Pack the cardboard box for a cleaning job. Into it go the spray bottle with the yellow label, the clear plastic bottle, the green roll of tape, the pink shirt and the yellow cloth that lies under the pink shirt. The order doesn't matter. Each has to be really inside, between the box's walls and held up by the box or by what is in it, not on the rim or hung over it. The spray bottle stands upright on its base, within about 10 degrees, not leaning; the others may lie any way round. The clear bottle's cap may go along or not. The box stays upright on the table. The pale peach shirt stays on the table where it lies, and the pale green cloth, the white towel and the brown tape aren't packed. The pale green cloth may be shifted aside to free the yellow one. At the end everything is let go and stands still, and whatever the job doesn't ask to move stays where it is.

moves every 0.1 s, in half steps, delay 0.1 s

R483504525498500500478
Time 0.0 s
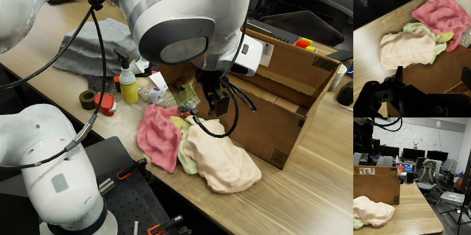C545 R509615379500595532458471586087e403537305

R469508551496500501478
R464508558496502501481
R456512571494504501491
R455514575494504499500
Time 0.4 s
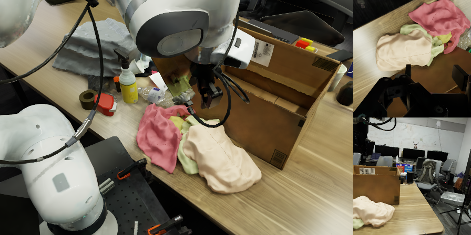C545 R506615385499596529457473586065e403537305

R449518582494504499500
R459516567
R458518569
R456516571498506500500
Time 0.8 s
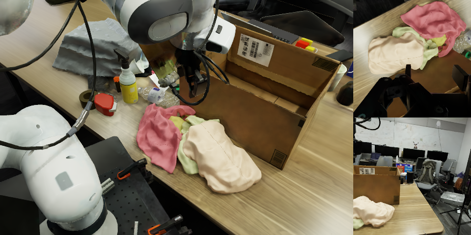C545 R499617395500597526457476587065e405536307

R451518580496506501500
R459514567496506501500
R458512571496504501500
R458510575496504503500
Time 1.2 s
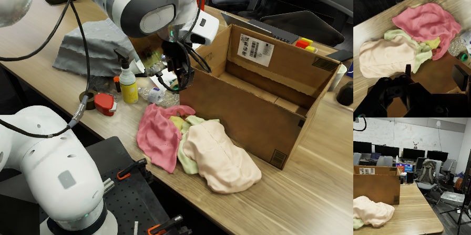C545 R493619405500597524458479588065e407534308

R454510586494504503500
R462508572496504503500
R460510575496504503500
R457512579496504503500
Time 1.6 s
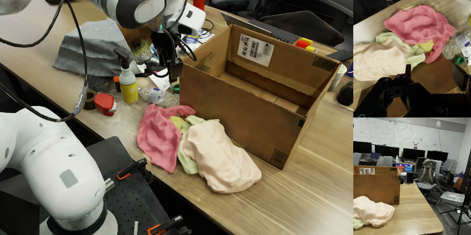C545 R487620415501598521458481589065e410532312

R450512586494504503500
R458510573496504503500
R457510577496504503500
R457510579496506503500
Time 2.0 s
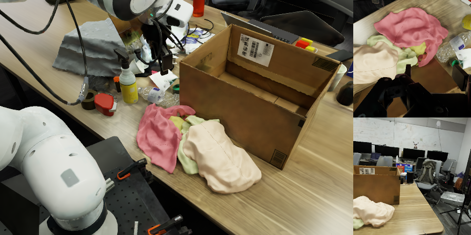C545 R480622425501598518459484590065e413530317

R452512588494506503500
R460510573494504501500
R460512575494504501500
R463512576494504499500
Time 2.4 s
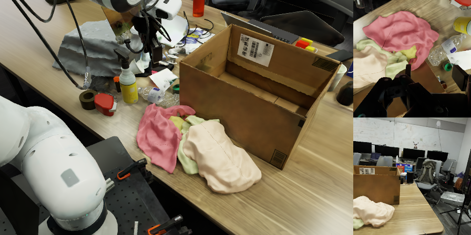C545 R473623435500599516460485590065e418528324

R460512583492504499500
R468510569494504499500
R468512571494504501500
R469512575492504499500
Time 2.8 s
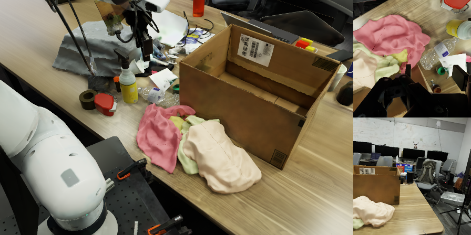C545 R466625446500599513461488591065e423526331

R464514584492504499500
R470512571494504501500
R468512573494504501500
R469512575492504501500
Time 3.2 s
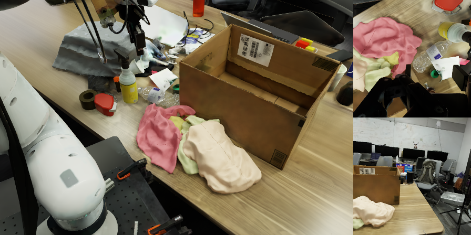C545 R460626456500599511461490592065e430526339

R462512584492504501500
R466510570492504501500
R464510570490504503500
R462510572490504501500
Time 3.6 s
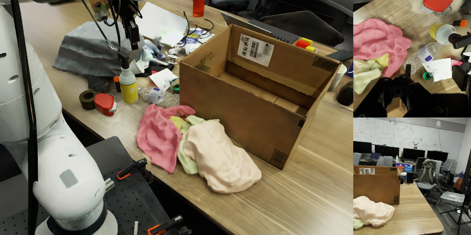C545 R455628466501600509462492592065e438527348

R455512579490504501500
R459510567490504503500
R461512564490504503500
R468510559490504501500
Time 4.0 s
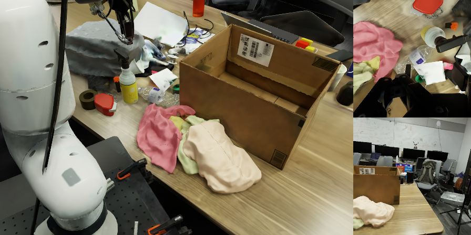C545 R449629476501600506462495592065e447530357

R470508555492504501500
R473508548492504501500
R480506539492504499500
R488504528494504499500
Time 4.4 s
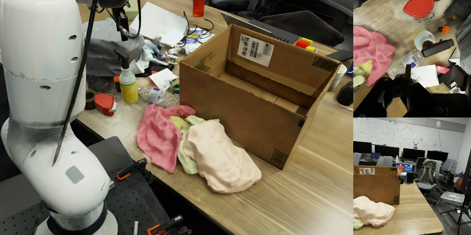C545 R444631484499600503463496593065e452534365

R493504523494504499500
R497502519495504497500
R496502517495502497500
R496502515495502497500
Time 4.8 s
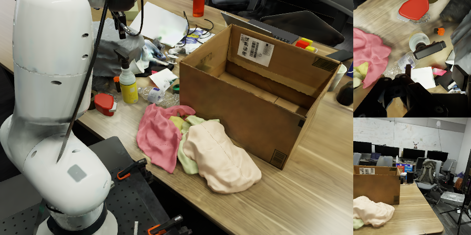C545 R442631488498600502463497593065e454537370

R496504515495502497500
R498504512495504495500
R501504508495504495500
R503502504495504497500
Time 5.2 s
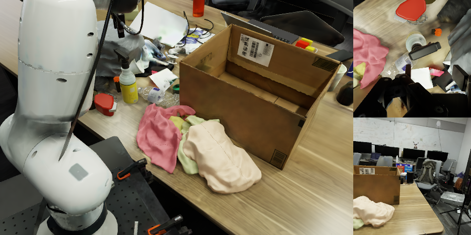C545 R440632490498600502463498593065e455539372

R506500499495502497500
R508500497495502497500
R508500497495502495500
R505500495497502494500
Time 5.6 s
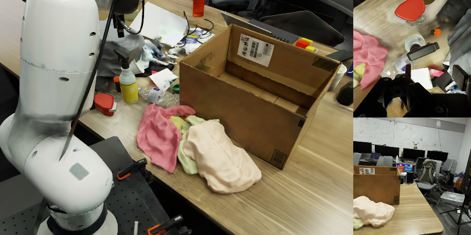C545 R440632491498600501463498593065e455539373

R504500497
hold
hold
hold
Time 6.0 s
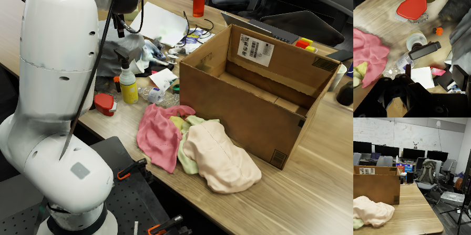C545 R440632490500600500464500593065e455539374

hold
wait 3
R502504498500510500500
R501506496500522500500
R501512496500534500500
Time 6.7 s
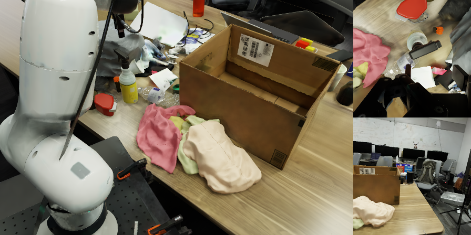C545 R441632490500600500467500594065e455539374

R499516494500542502500
R497520492500548502500
R495522493500550502500
R493524491503552504500
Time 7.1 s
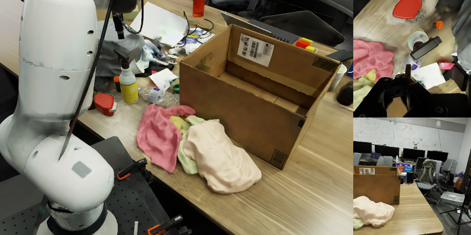C545 R442633490502600499487501599065e454540374

R493524491503552504500
R493526491503552506500
R493524491503552506500
R492524489505552503500
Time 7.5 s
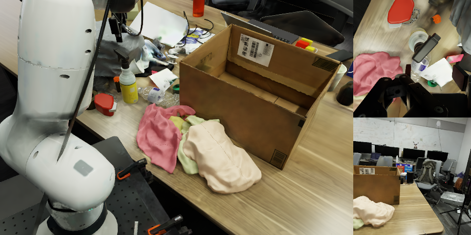C545 R442636490502600498513502599065e453540375

R490522489505552503500
R490522489505552503500
R490520487505554503500
R492520487505554503500
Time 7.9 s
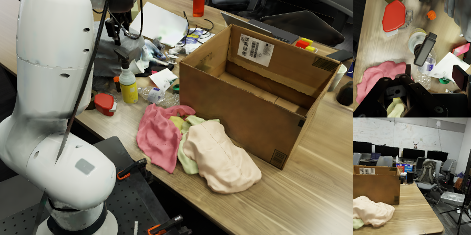C545 R442639489502600498538501592065e453540375

R492520487505554503500
R492522485505550503500
R492524485505546503500
R492548485503532506500
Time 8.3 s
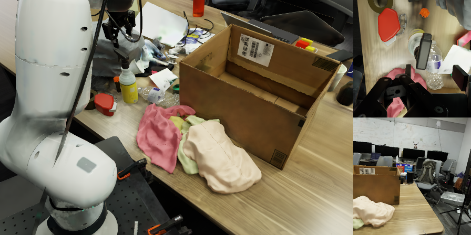C545 R443643489502600498561500580065e452540376

R494568485503518506500
R492568487503510506500
R491572491503506506500
R489566496503504504500
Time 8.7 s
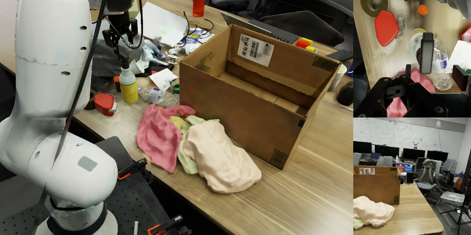C545 R443650488502600498568500573065e452541377

R490560498
R492552499
R492544499
R494536501
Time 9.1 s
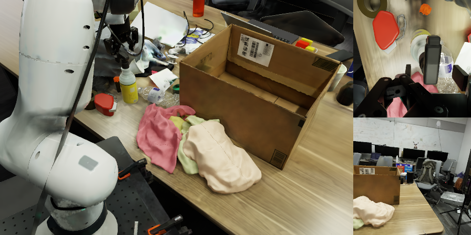C545 R442657487501600498569501572065e453543379

R494532499
R494530499
R494530499
R494530499
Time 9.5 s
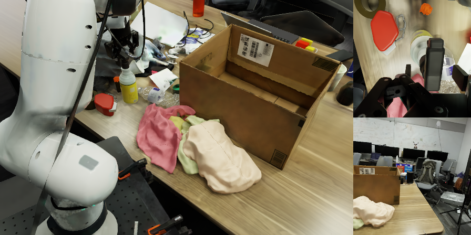C545 R442661487501600498569501572065e453544381

R494526499
R494520499
R494516499
R494512499
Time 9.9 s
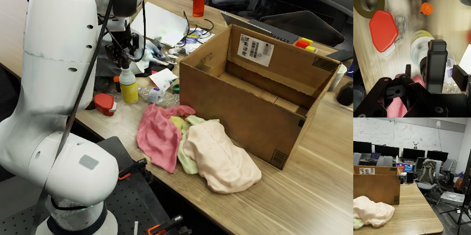C545 R442663487501600498569501572065e453545382

R494510499
R496508499
R498506498
hold
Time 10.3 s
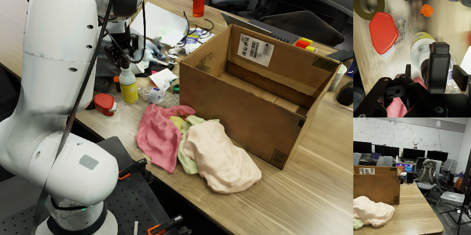C545 R442664487500600499569501572065e453545382

hold
hold
hold
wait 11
R502498498500500500460
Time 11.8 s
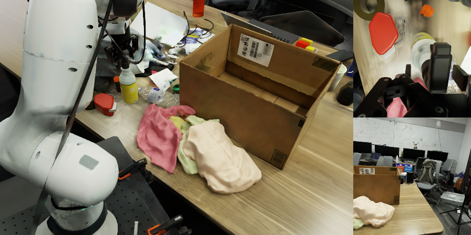C545 R442665487500600499569500572065e453545382

R502498498500500500460
R500500498500500500460
R500500498500500500460
R500500498500500500460
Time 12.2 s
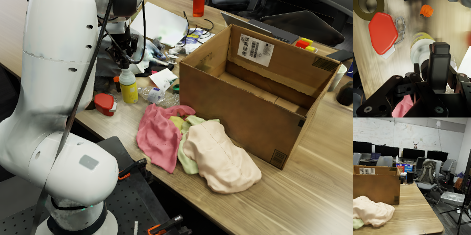C545 R442664487500600500569500572037e453545382

R500500498500500500467
R500500498500500500469
R500500498500500500469
R500500498500500500469
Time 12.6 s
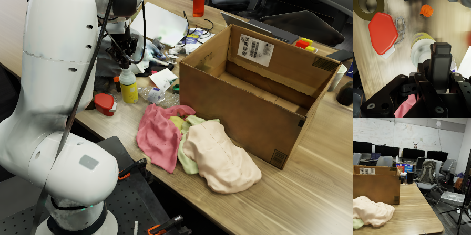C545 R442664487500600500569500572030e453544381

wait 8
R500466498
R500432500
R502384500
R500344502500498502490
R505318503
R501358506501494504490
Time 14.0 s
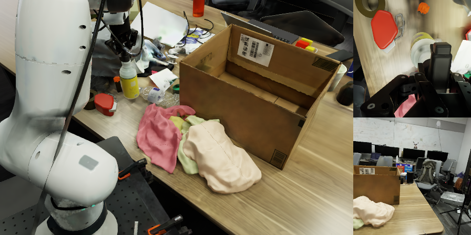C545 R443653487502600500570499571028e451541377

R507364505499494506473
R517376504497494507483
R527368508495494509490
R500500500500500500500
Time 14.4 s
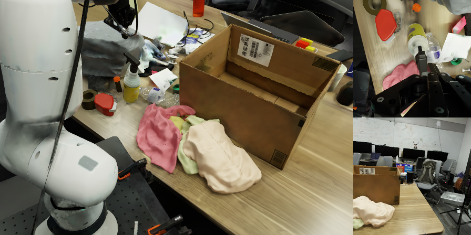C545 R446631486504600501570496571000e448535369

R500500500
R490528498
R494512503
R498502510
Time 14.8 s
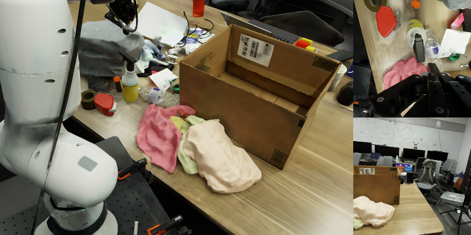C545 R448629485504600501571496571000e448534367

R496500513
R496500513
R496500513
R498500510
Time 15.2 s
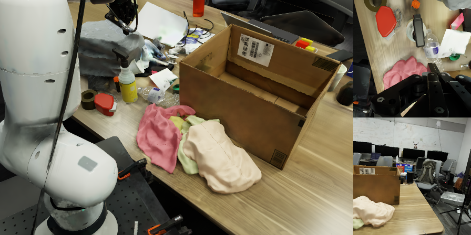C545 R448629485504600501571496571000e448534367

R497500508
R497500508
R497500507
R497500507
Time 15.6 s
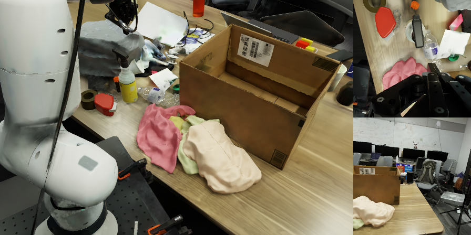C545 R448629485505600501570496571000e447534367

R499500506
R499502504
R499502504
R498504502
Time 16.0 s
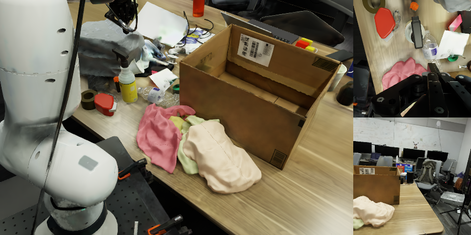C545 R448628486505600502570496571000e447534368

hold
hold
hold
R499498496
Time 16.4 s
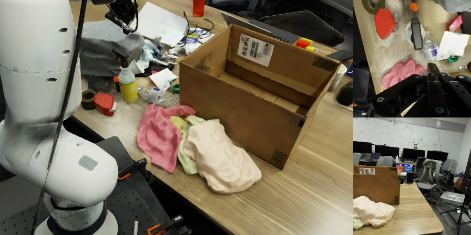C545 R447629487504600502570496571000e448535368

R499498496
R488520504498492502540
R479538509498488502540
R477540509499488504540
R476546516499488504540
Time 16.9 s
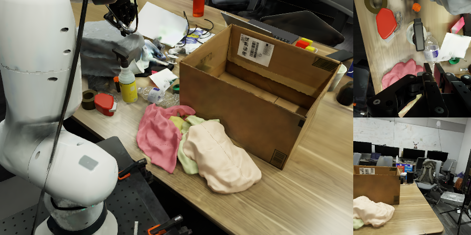C545 R446631487503600501568497573017e448535369

R480542517501488504540
R483538519503488504534
R485534518502488502525
R488526516502490502516
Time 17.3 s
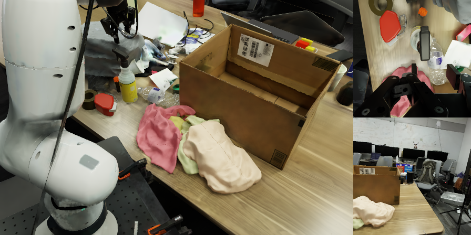C545 R443637488501600499564500577054e449537373

R490520514502492500507
R492518513502494500500
R494516513504494499500
R494518513504494499500
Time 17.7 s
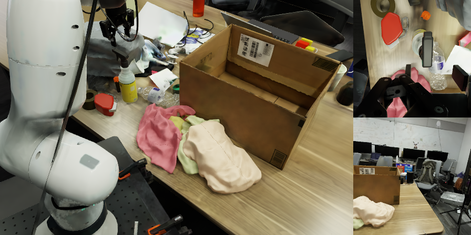C545 R441641489500600499561501579065e449539375

R494518513504492499500
R498514510502494500500
R499510510
R501506510
